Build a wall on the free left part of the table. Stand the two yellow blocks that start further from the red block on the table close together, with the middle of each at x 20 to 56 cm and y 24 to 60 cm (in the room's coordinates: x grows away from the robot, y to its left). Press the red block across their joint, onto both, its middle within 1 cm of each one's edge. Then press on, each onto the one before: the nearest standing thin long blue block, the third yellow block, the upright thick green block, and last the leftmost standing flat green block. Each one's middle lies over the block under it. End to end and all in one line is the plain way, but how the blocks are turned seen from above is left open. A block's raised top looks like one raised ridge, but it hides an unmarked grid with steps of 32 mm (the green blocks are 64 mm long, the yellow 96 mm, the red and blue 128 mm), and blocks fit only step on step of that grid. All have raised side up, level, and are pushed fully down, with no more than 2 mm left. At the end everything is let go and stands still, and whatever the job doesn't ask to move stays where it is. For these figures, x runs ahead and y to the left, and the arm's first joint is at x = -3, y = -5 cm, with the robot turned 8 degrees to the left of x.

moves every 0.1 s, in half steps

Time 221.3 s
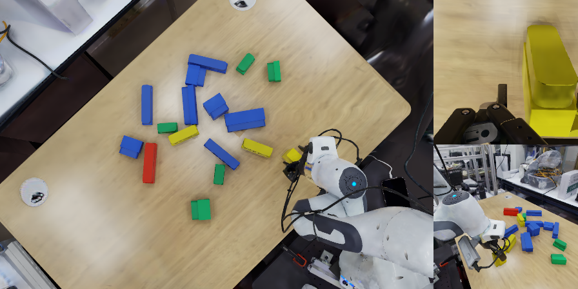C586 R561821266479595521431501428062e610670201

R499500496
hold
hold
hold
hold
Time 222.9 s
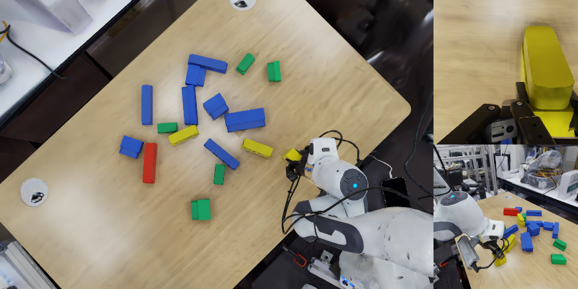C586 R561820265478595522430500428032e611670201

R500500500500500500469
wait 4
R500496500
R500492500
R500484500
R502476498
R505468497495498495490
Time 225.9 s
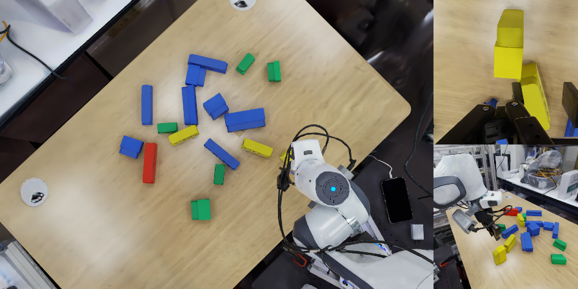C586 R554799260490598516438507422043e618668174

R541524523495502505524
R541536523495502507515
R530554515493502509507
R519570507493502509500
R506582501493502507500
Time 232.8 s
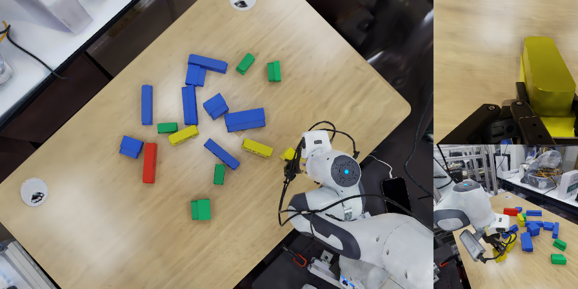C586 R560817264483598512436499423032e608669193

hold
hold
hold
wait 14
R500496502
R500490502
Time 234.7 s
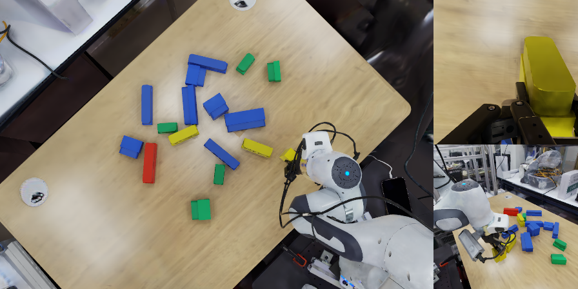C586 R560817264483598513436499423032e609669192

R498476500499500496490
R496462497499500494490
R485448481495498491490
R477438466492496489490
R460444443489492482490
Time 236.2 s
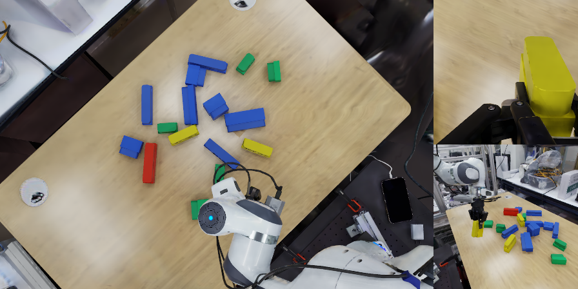C586 R529806224539592497466511407032e592672191

R399514399475476439490
R397512397475478439490
R397512397475478439490
R395512398479480442490
R395512398480480444490
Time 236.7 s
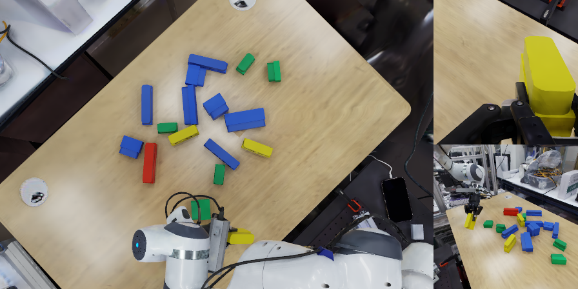C586 R513807205567574494484507401032e566688200

R396516401481484451490
R400518401483486455490
R414536418486488461490
R426552432489490468490
R447564453494494477490
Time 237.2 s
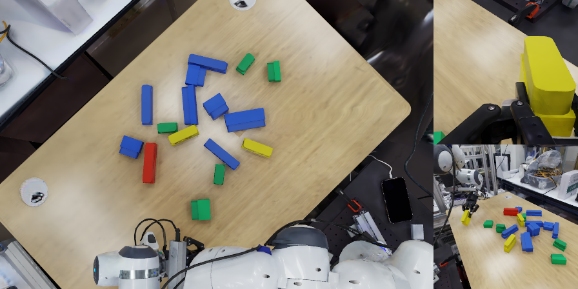C586 R499813189582557497495500400032e544713198

R464570470497498483490
R478562484498500488490
R487548494499502492490
R492530497499502492490
R495516495501500494490
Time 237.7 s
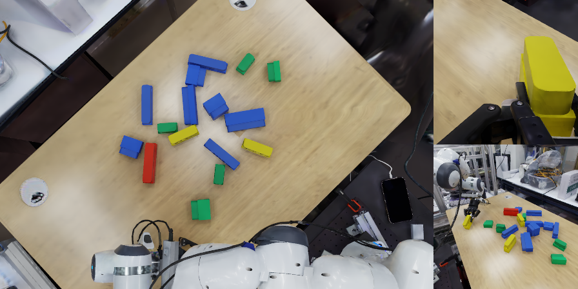C586 R496824187584554495495499400032e538727197

R497504493
R497502491
R497500491
R499500492
R499502492
R499502492
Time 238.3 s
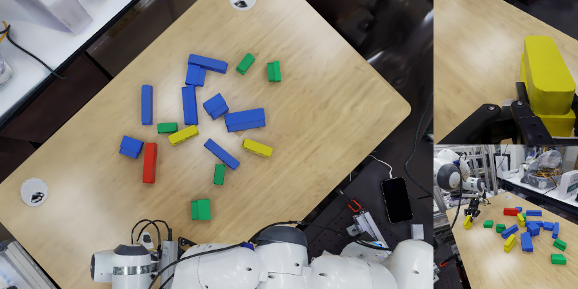C586 R495825187584554496495499400032e538728197

R499500494
R501500494
R501500496
hold
hold
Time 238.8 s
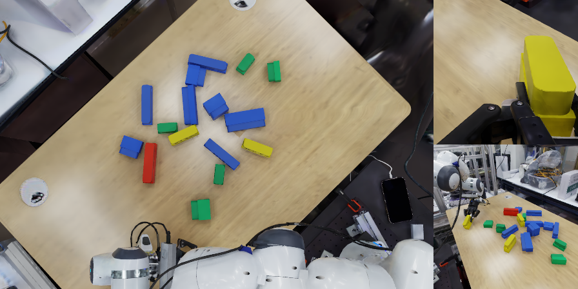C586 R495825186585552497496501400032e537730195

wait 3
R500504498
R500508498
R498512500
R494516499
R492520499
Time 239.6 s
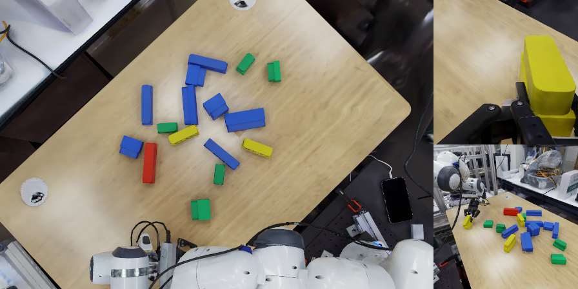C586 R495825186585552497496501400032e537730195

R490524498
R488526498
R486530498
R486532498
R486534498
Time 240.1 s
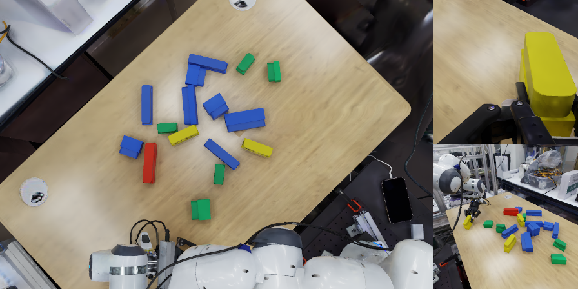C586 R494826186586551495494500400032e536733195

R486534498
R488536498
R490536498
R494536499
R496530501
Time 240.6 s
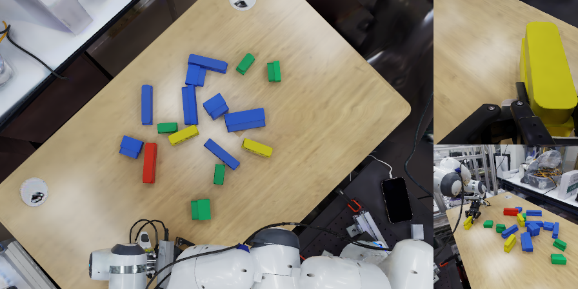C586 R493829186586551495494500400032e535737194

R496530501
R496532501
R496534501
R498540502
R498544502
R498546502
R500552502
R500558500
R500558500
R500500500500500500490
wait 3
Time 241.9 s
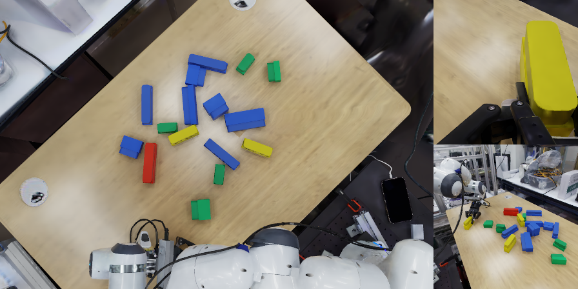C586 R493830186586551494494500400032e535738194

hold
hold
R500500500500498500524
R500500500500498500524
R500500500500500500524
R500500500500500500516
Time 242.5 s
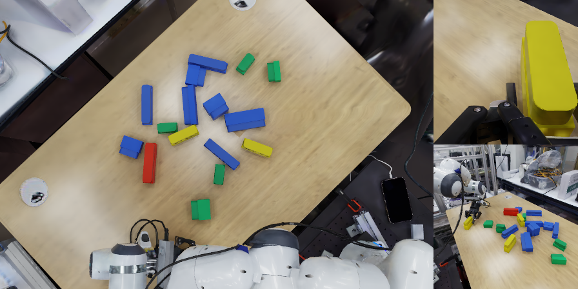C586 R494830186586551495494500400052e535738194

R500500500498500500507
hold
hold
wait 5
R500488500
R500476500
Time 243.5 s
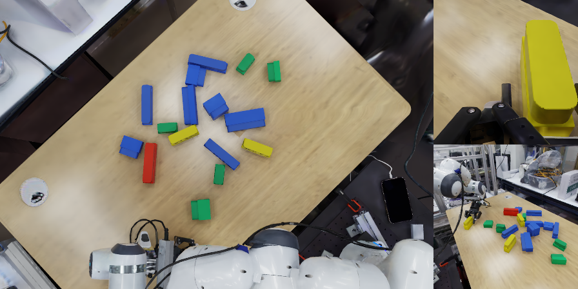C586 R493830186586551495494499400056e535737194

R502446502
R504418503
R516386527501500504500
R528366551503500509500
R556386592507504521505
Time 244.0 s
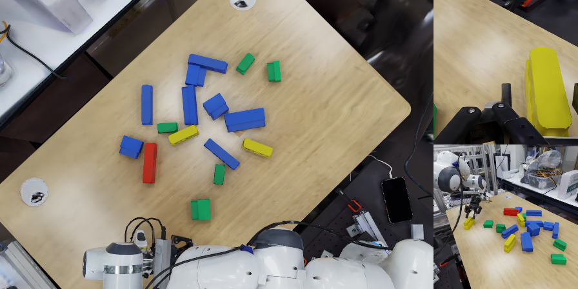C586 R492818190585553494493499400056e538729196

R582412624509508534505
R600452647511512546505
R621474659514512555500
R639488656517512559500
R655498646521512562500
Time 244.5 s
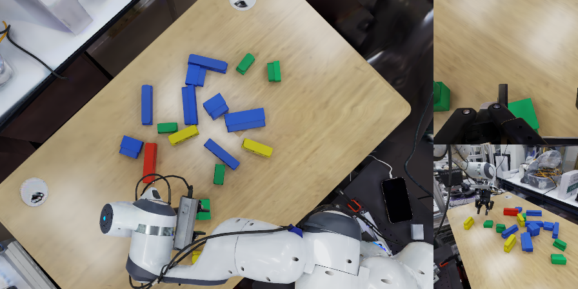C586 R494809216564576489482500402061e555700207

R669508632521512560500
R675514621521512560500
R668516614519512560500
R646506616518512564500
R624496613517510559500
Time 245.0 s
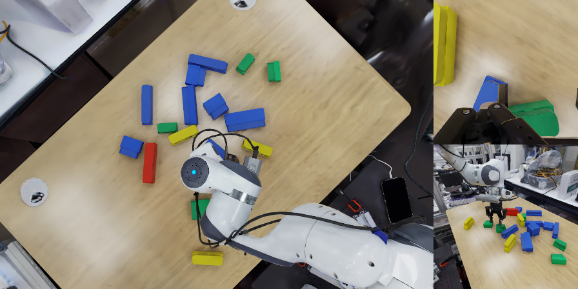C586 R515811247528596493471501404061e583678204

R608490608516510553500
R593492592514506541500
R577496577511504532500
R560506556507500519500
R546512542504498511500
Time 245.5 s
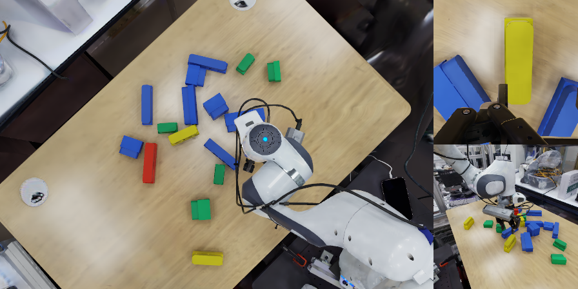C586 R531810270502600498464499407061e594673203

R531518519503496505500
R517524505504496503500
R509522493
R508518489
R508514489
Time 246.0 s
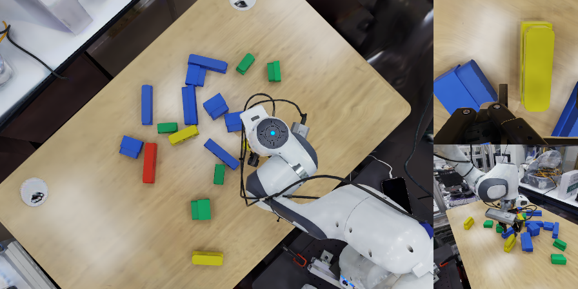C586 R533812273501600499464499407061e594674204

R508508489
R508508489
R508506489
R508504489
R505498493
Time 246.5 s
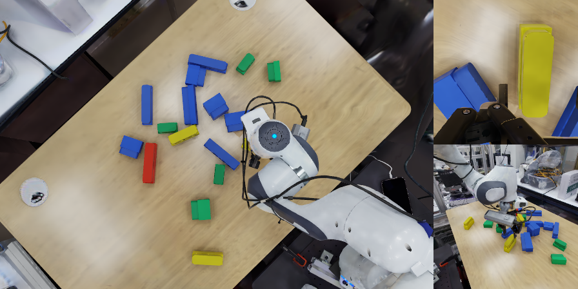C586 R534814272500600500465500406061e594674204

R503494496
R502492500
R504492501
R504494501
R504496501
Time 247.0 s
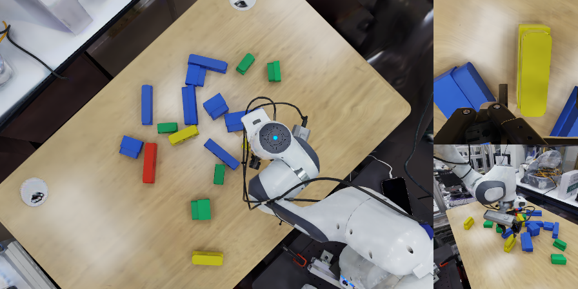C586 R534813272500600500466500406061e595673204

hold
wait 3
R500514500
R502524502
R501550504
R499574508
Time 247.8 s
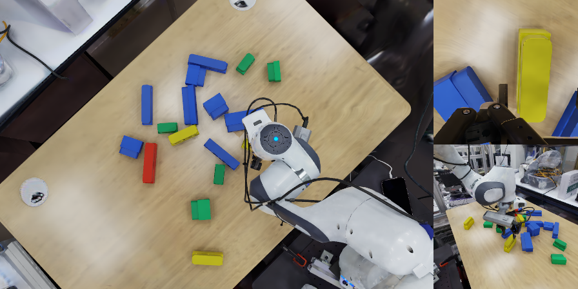C586 R535815272500600500466500406061e594674205

R497590508
R495598507
R495588507
R494576509
R494556511
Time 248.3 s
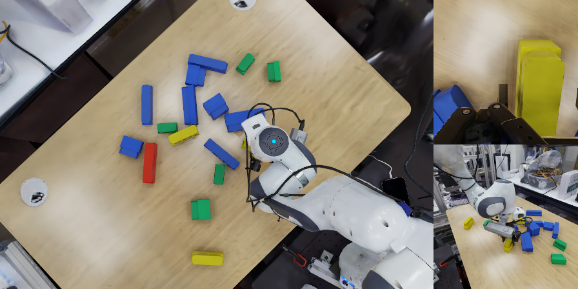C586 R535828270500600500468500405061e589678212

R494540513
R494526515
R492518515
R492514515
R492512515
R492514515
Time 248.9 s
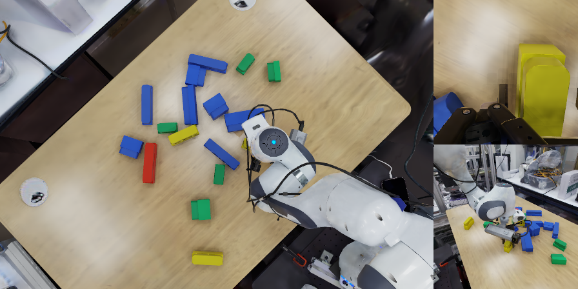C586 R536831270500600500468500405061e588680214

R492514515
R492512513
R493510507
R493506503
R496502499
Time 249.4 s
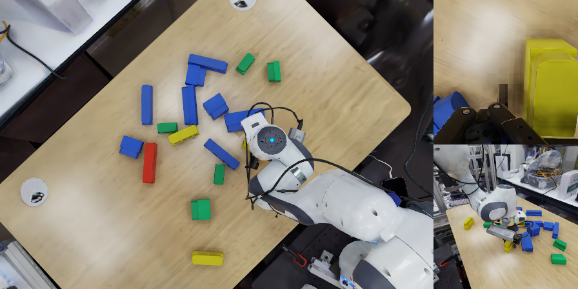C586 R535833272500600500466500406061e586681216

hold
hold
R502496498
R502496500
R502496498
R502496498
R502496498
R502496498
R502496498
R502496498
R502496498
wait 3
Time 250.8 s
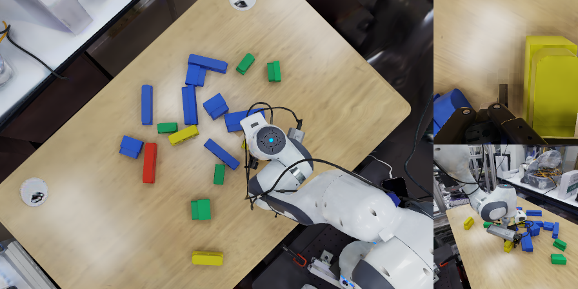C586 R534833272500600500466500406061e586681216

R505500497
R505500497
R503500496
R502500498
hold
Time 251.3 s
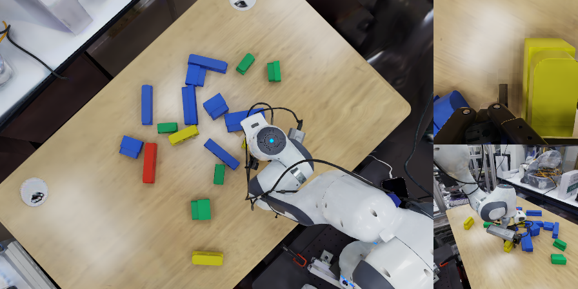C586 R535833272500600500466500406061e586681215

hold
hold
R500500500498500500460
R500500500498500500460
R500500500498500500460
R500500500498500500460
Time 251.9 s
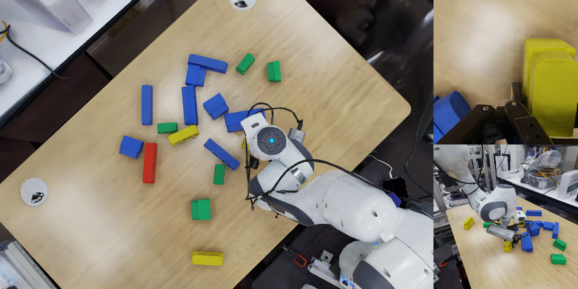C586 R535833272500600500466500406036e586681215

R500500500498500500462
R500500500498500500469
R498500500498500500469
R498500500498498500469
hold
hold
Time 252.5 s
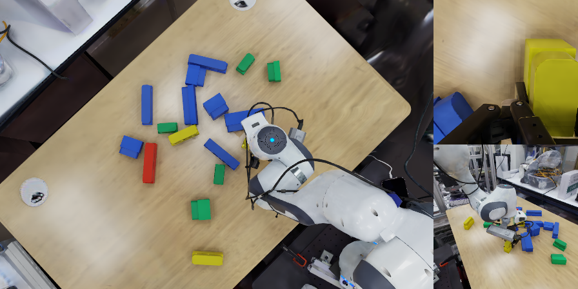C586 R535833272500600500466500406032e587681215

hold
hold
R496490499
R498478500
R498446500
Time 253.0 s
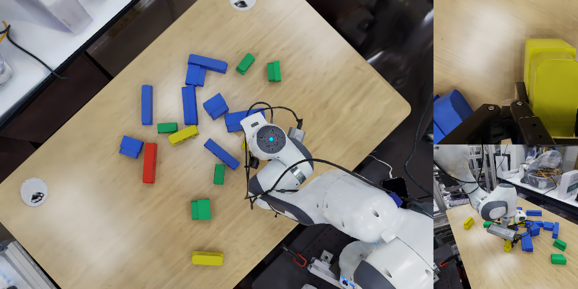C586 R535832272501600499466499406032e587681215

R500418500
R486384486
R474360470
R444380430502496502490
R419410398502492502490
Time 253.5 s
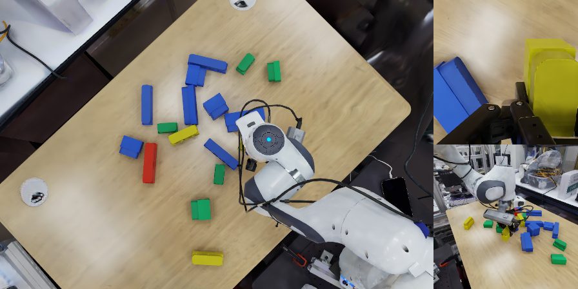C586 R531814270500600499468499405032e594674204

R399454373502490500490
R393488360502492500490
R391506357502492498490
R394512364502492498490
R393512372502490498490
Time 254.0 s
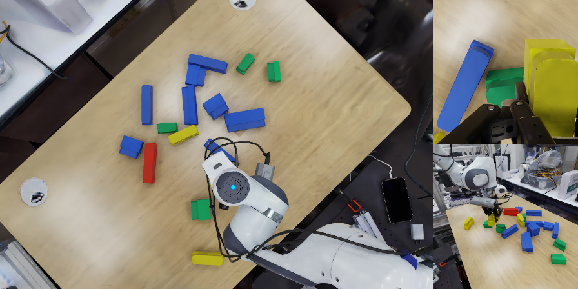C586 R508807241499600498479498402032e592672195

R387512381502488498490
R383514384502488498490
R376516385502488498490
R374518385502490498490
R371520382502490498490
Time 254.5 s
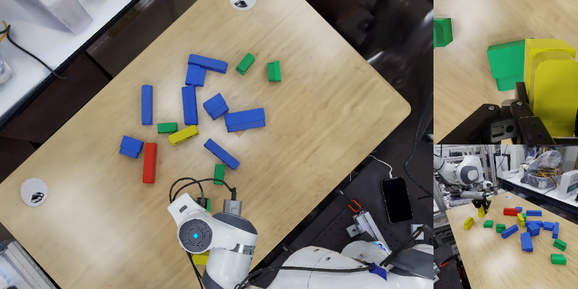C586 R491807219499600498489498401032e586674194

R370520384502492498490
R372522385502492498490
R377530392
R382540398
R403570422
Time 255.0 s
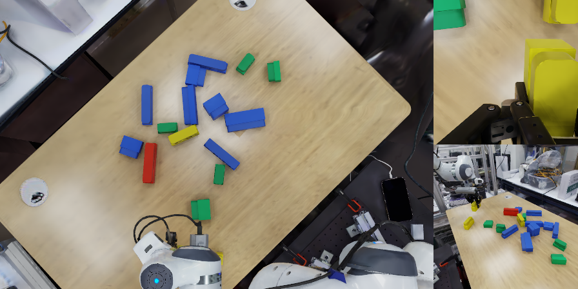C586 R469808193499600498497498400032e572681194

R422596441
R452618470
R471628491
R491616503504504503490
R508602503505504505490
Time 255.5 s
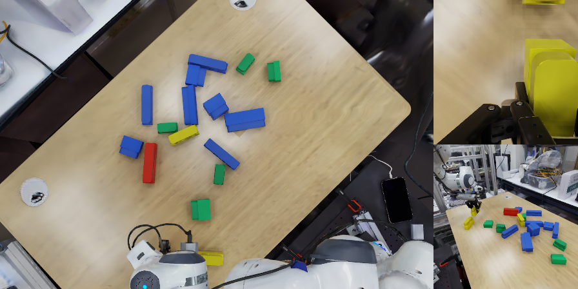C586 R465823187503600497497498400032e561690196

R522572501505504505490
R537548498505504507490
R541528496505504507490
R541516496505504507490
R535508499507504507490
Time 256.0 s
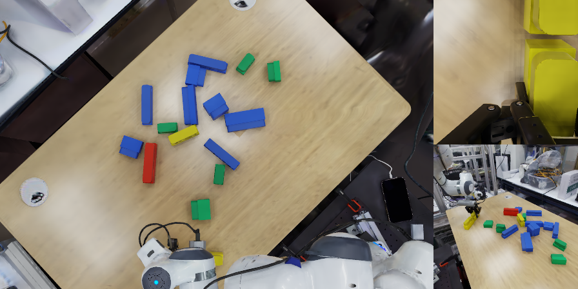C586 R470832187503600497497497400032e559692197

R530502503507504505490
R521502505507504505490
R513504506505504507490
R507504505505504507490
R505506505505504507490
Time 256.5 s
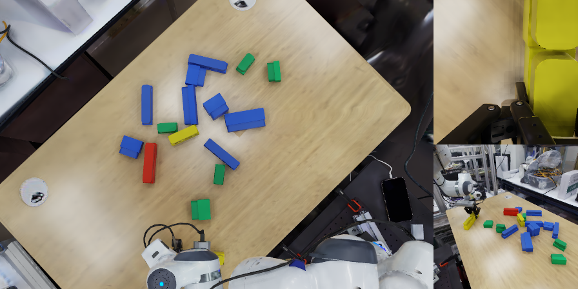C586 R473832187503600497497497400032e561690196

R505506505505504507490
R503506505505504507490
R504504503505504505490
R504502501
hold
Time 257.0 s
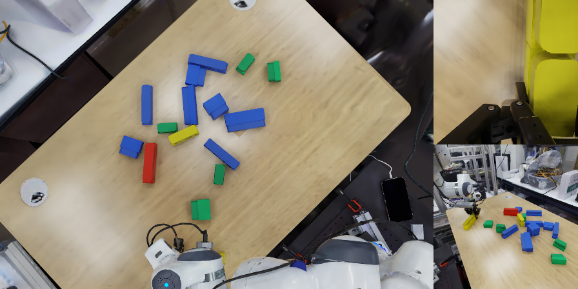C586 R474832187500600499495499400032e561690196

hold
hold
hold
hold
hold
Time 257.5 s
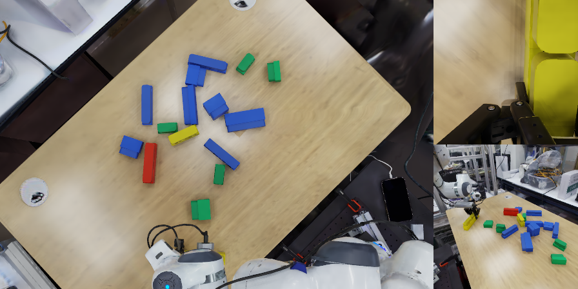C586 R474832187500600500495500400032e561689195

hold
R498500500500500500524
R498500500498500500524
R498500500498500500524
R498500500498500500516
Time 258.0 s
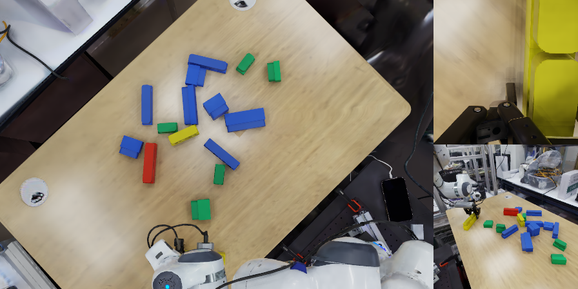C586 R474832187500600500495500400052e561689195

R498500500498500500507
hold
hold
hold
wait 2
R499500496
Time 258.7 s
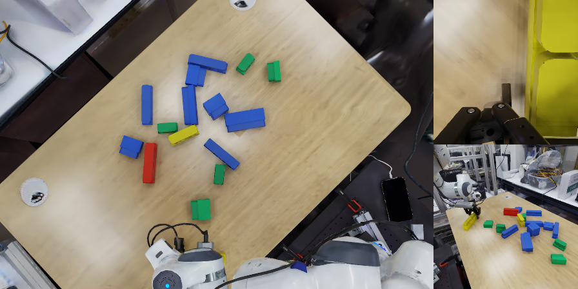C586 R474832188500600500494500400056e561689196

R499500496
R499490496
R499480496
R500452500
R504426503
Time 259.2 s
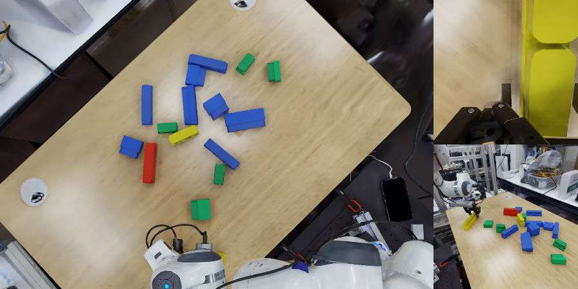C586 R472829187499600498494498400056e563688196

R502394525503494496500
R499370544503488496500
R489388583503464496500
R480414614503440496500
R474456627503422494500
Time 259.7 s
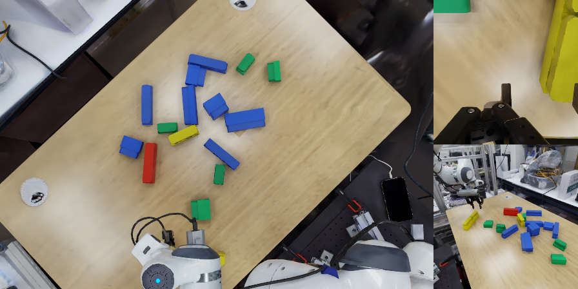C586 R469811196497600500508500400056e571682195

R470488627501412494500
R465506616499408494500
R461516607499404494500
R457518605501404494500
R455518604501404494500
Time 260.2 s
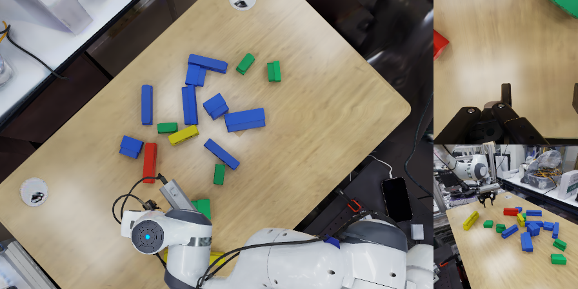C586 R463808220498600499564501423056e569686205

R455516608503404494500
R452514612503404496500
R451514620501406496500
R448516625501408496500
R448518621501424496500
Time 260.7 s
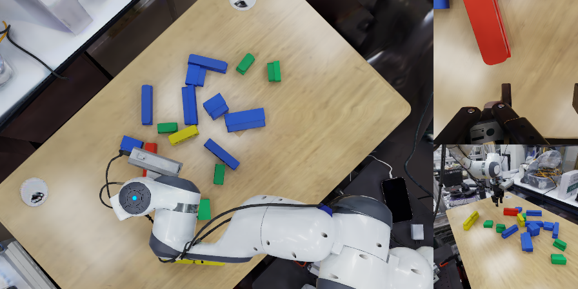C586 R457807241498600500596501471056e565695216

R450522614501438496500
R457530592501462496500
R462534577501478496500
R472538550501488496500
R481538531501494494500
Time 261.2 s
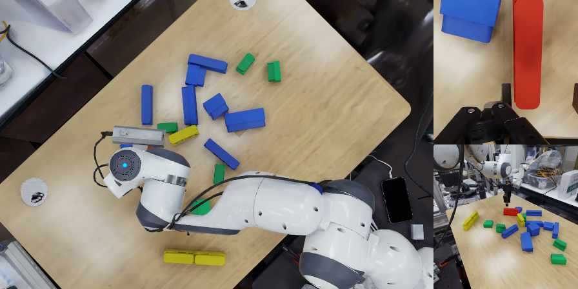C586 R451810256498600499600502491056e561704223

R489532519501496494500
R494524511503496494500
R494516509503496494500
R497512508505496495500
R497510506505496495500
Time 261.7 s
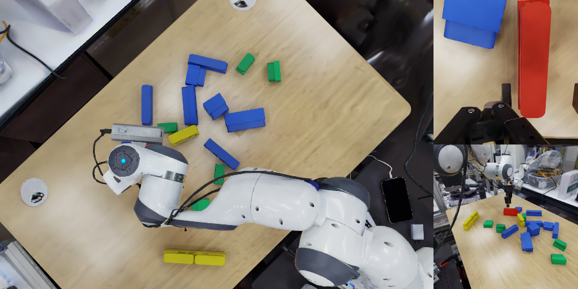C586 R450812257498600498600502492056e560707224

R499512506503498494500
R499512506
R499510506
R499508506
R499504504
